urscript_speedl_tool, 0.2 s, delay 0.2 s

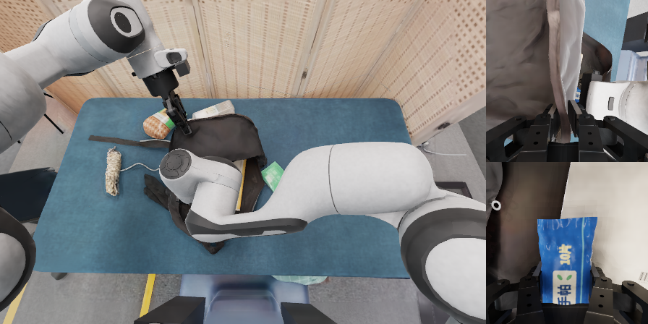R -146 727 168, -1 100 -2, 100 1 6, 40. L -167 510 333, 31 82 -49, 19 -55 -81, 11. Camera 764, -1 91 40, 100 1 0

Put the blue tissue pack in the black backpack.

speedl(in_tool([0.000, 0.000, -0.002, 0.00, 0.00, 0.00]), a=5) # right
rq_move(255) # right
speedl(in_tool([0.000, 0.000, 0.000, 0.00, 0.00, 0.00]), a=5) # left
rq_move(254) # left
